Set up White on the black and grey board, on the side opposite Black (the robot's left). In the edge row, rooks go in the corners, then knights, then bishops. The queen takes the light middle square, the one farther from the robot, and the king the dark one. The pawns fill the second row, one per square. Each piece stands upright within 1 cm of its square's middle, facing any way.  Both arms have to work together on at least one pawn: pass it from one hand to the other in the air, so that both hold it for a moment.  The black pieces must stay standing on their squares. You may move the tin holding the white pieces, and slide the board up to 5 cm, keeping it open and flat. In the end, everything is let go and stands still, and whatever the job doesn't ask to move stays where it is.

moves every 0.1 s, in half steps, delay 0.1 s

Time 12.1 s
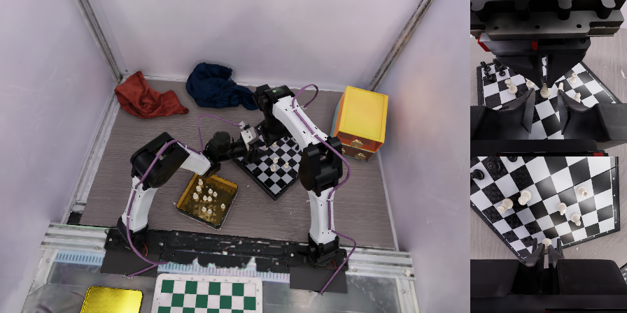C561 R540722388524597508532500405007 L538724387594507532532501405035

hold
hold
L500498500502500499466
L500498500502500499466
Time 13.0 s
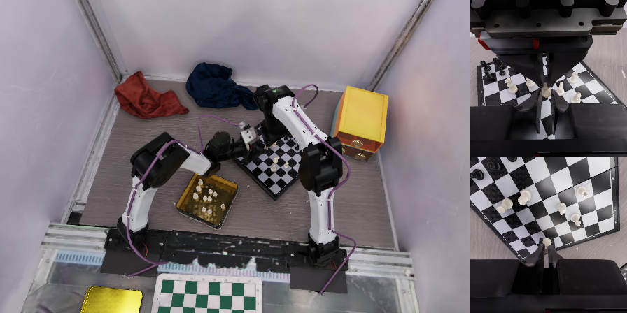C561 R540722388524597508532500405007 L538725387594507533533501405014

hold
hold
hold
R498500499500500500528
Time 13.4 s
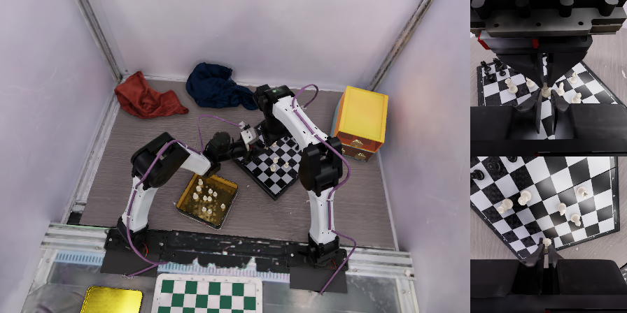C561 R540722388524597508532500405007 L538725387594507533533501405014

R498500499500500500528
R498500499500500500524
hold
hold
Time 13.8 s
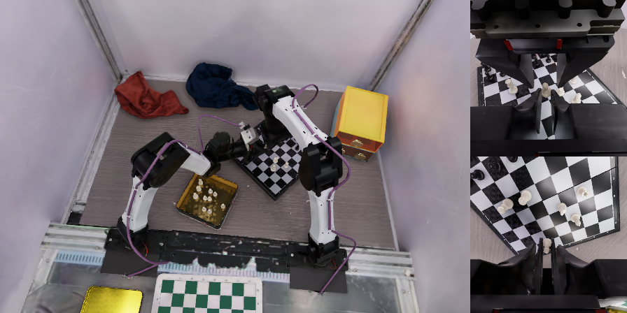C561 R540722388524597508532500405034 L538724387594506532532501405014

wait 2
L485502496
L469502492
R504482499 L439504495499510502490
R507466498499502502500 L414504496499520502490
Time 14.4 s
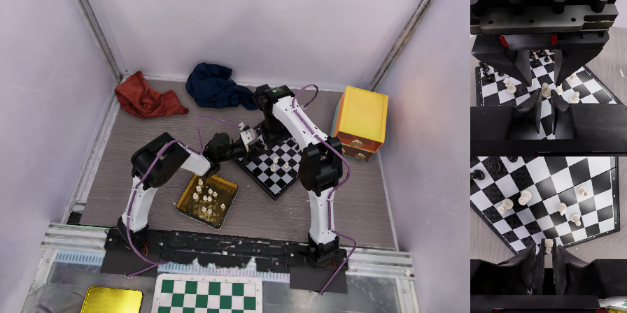C561 R540722388524597508532500405034 L537726386595507531531501405014

R530452489500484500500 L397488537502528501490
R551450478501466496500 L393470569505532495490
R572464469503438488500 L418476570510530494490
R581478467506414485500 L443494560509528496490
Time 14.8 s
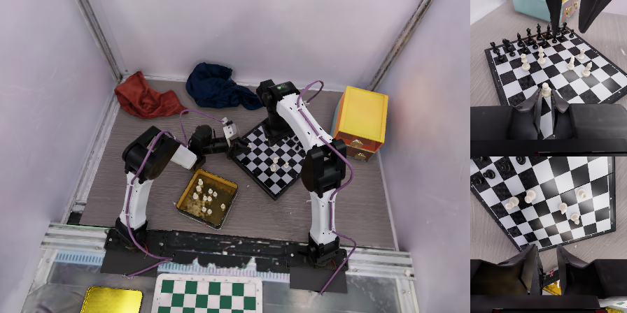C561 R542715388522597512538503407034 L520728394597508524524500403014

R573504475511398480500 L475532526502520501490
R564524492516392479500 L495560497495516505490
R552554505520394478500 L499556489495510505490
R544570514522396481500 L499534496
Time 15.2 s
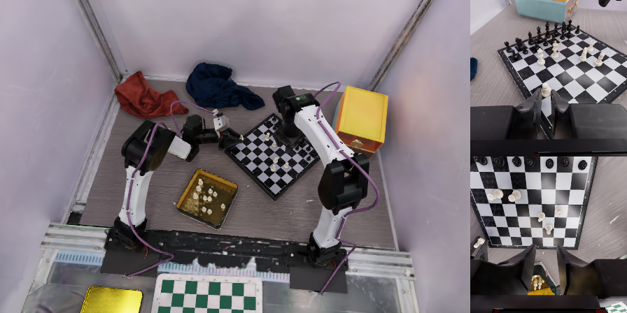C561 R553714380518596523572503431034 L515731401599506516516501401014

R530590518518424486500 L499522502
R517600521515450491500 L499522504
R506590524511474497500 L499520504
R503578521509486498500 L498518506500498500490
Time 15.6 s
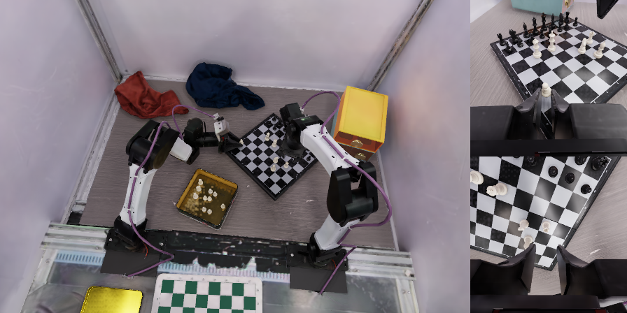C561 R558727378515594532591500458034 L515736400599507514514501401014

R501556521506492500500 L500510506
R502550517504494499500 L500508506
R504550509 L498508506
R506554502497496497500 L498510506
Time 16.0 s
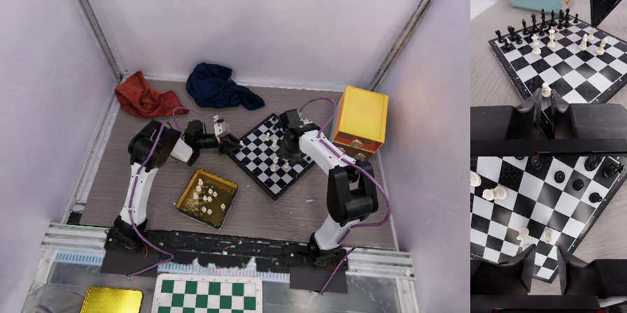C561 R558732380513592537592502461034 L515738400599506514514502401014

R506548500493496496500 L498508506
R506542500493496496500 L498504506
R506534500495496497500 L498504506
R506530500496496499500 L498502506
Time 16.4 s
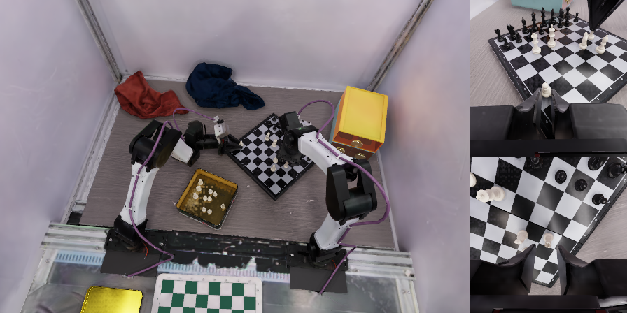C561 R558735380513592536592502461034 L515739400599506514514502401014

R506530500496496499500 L498502506
R507530498494496498500 L498502506
R505528497495496497500 L498504506
R502520499 L499504504
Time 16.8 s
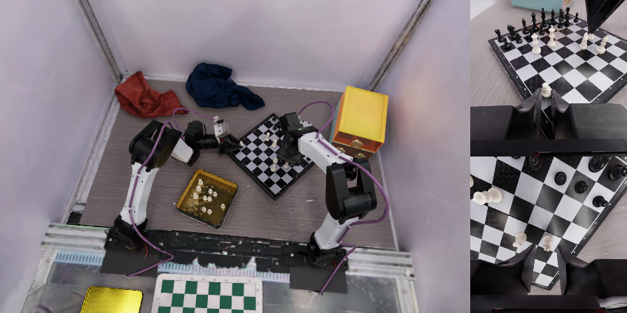C561 R558737380513592536593501462034 L515739400599506514514502401014

R501508498 L499504504
L499504502
L499504502
L499504502
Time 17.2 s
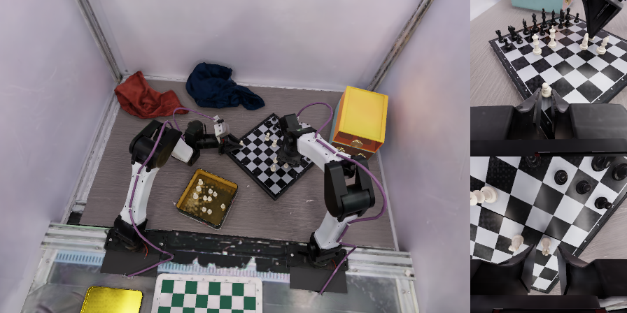C561 R558739380513593535593500463034 L515739400599506514514502401014

L498504499
hold
hold
hold
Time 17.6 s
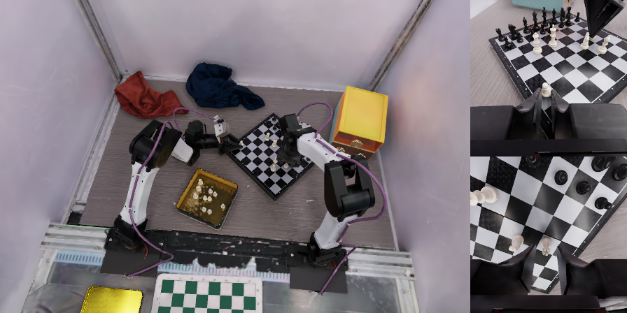C561 R558739380513593535593500463034 L515739400599506515515502401014

hold
R500498500500502500466 L500500500498502499519
R500498500500502500466 L500500500498502499519
R501498498500502500479 L501500498498502499517
R500498500500502500492
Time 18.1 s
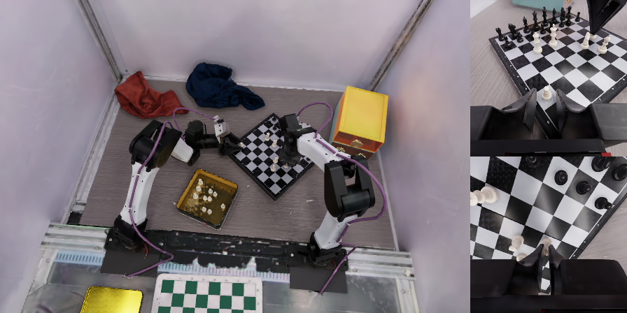C561 R558739380513593535593500463009 L515739400599507515515501401031

R500498500500502500492
R502498499500502500492
hold
R502480501 L501482498
R499460502 L499464496
R484444475500478500492 L497430497495498503500
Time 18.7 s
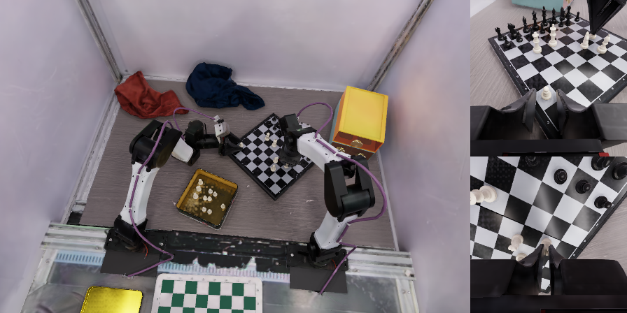C561 R559739379514593534593500463009 L515739400599507514514501401032

R465428454502454501492 L494396498493496504500
R451436434506428502492 L479352501496482507500
R437458415503406503492 L462324504500468508500
R438492397498416501492 L418348504501452513500
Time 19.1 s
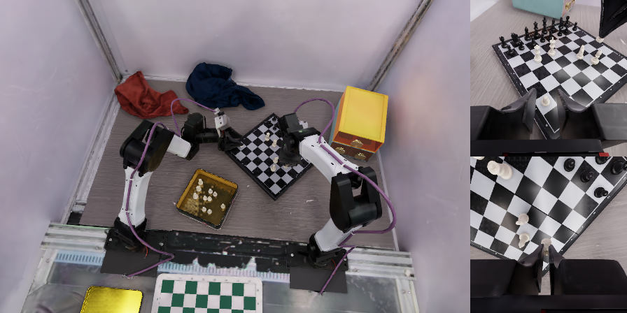C561 R555730373507592538598500480009 L515727400598509516516498401032

R436508395496432501492 L380392502496442515500
R449520425499456502492 L344462503488434522500
R464524457501474502492 L324508510483428525500
R483530487503488503492 L319530507481424524500
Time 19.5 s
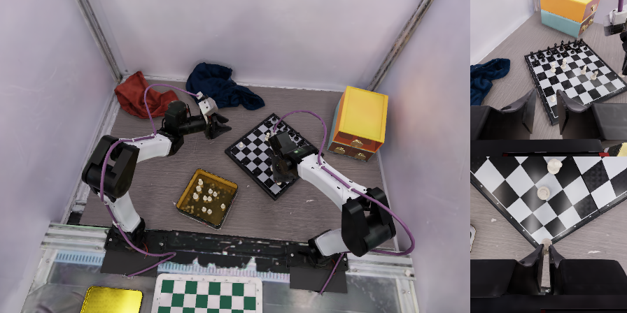C561 R547731358496593536599499512009 L499705401591512540540500408032

R487532503503492505492 L320530501483424525500
R487526509505494505492 L321522499486426523500
R487518511503494505492 L321514499486426521500
R487514511503494505492 L319516496485428519500
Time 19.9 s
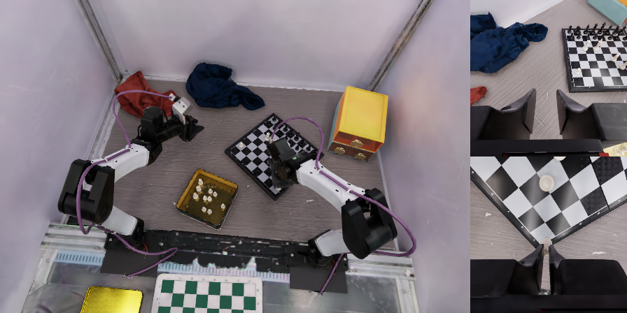C561 R547735355496593536599499513009 L473707402570525567570498429032

R487516509501494502492 L323520491483430518500
R490518506501494502491 L325524490481436516500
R491518504499494502491 L327522488482440514500
R491514504499494502491 L344520486485452511500
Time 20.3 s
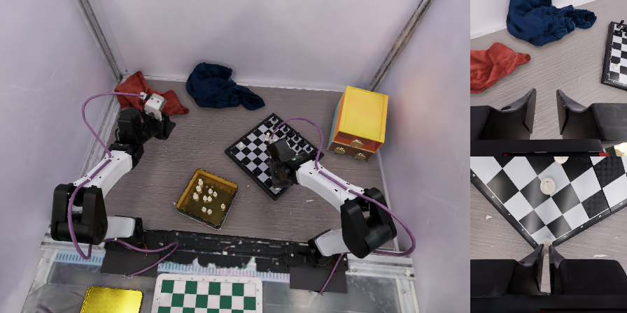C561 R546736356496593537599500513010 L447706403541533585590499456032

R490510506499494502491 L363514487487462509500
R490510506499494502491 L399502490494476509500
R490510506499494502491 L425488495500486508500
R490510506499494502491 L452478500506496508500
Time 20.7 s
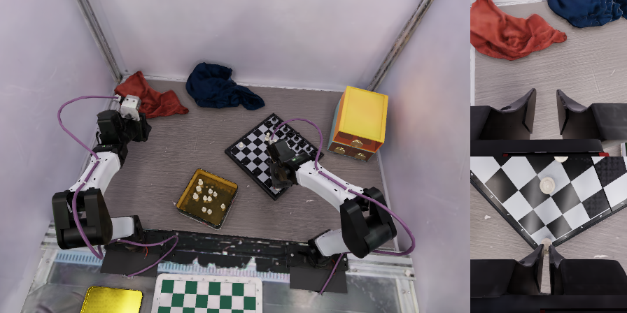C561 R546737356496593537599499513010 L425710402521543588597497478032

R491508504499494502491 L467474502509502506500
R493504502 L473478501509502506500
R496502501 L477480502509504506500
L484480504509504506500
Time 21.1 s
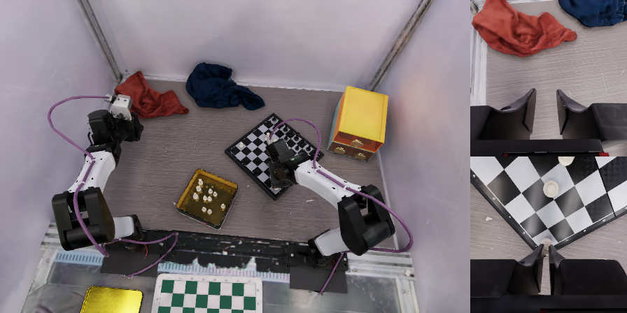C561 R545738357494593537599500515010 L419710401519543588598498480032

L493482504507504506500
L497484505507504506500
L499484504507504506500
L499486504507504506500
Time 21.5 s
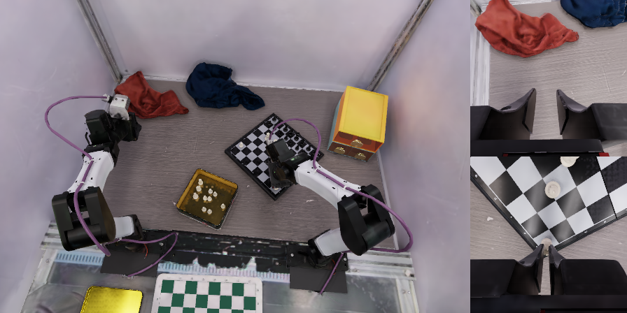C561 R545738357494593537599501516010 L418709401519542589598498480032

L499486504507504506500
L499486504505502503500
L497486503505502503500
L497488503
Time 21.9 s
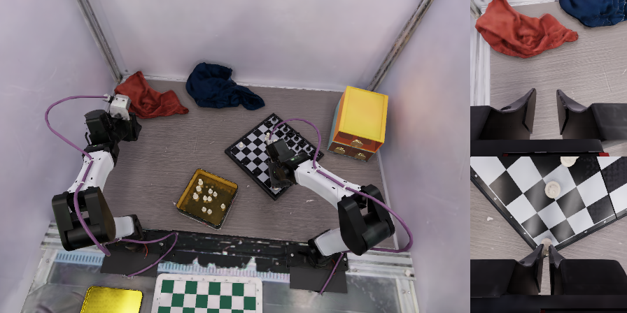C561 R545738357494593537599501516010 L418709401519542589598500479032

L498492501
L499494502
L499494502
L499494502
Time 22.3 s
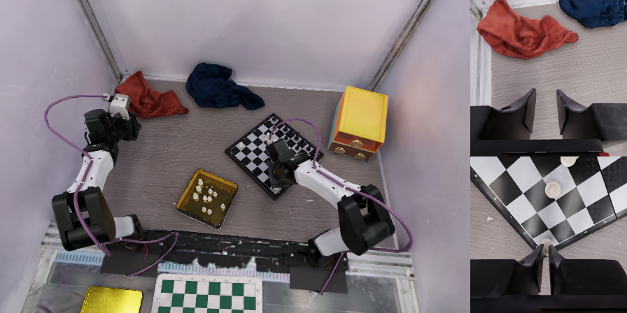C561 R545738357494593537599501516010 L418708402519541589598501478032

L499494502
L499494502
L499494502
L499494502
L500496500
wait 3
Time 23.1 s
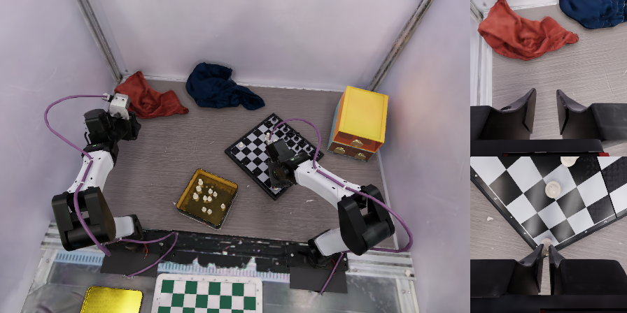C561 R545738357494593537599501516010 L418708402519541589598501478032

hold
hold
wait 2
R501500498500500500519
R500500500500500500519
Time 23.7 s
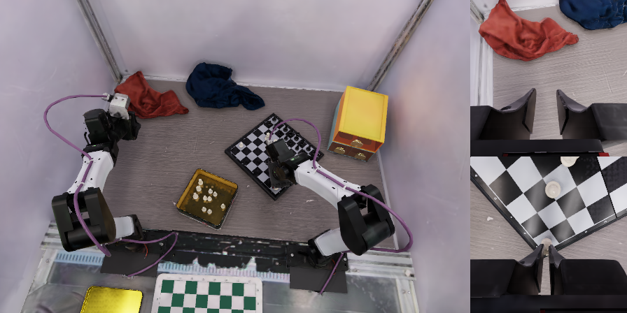C561 R545738357494593537599501516010 L418707402519540589598501478032

R500500500500500500517
hold
hold
hold
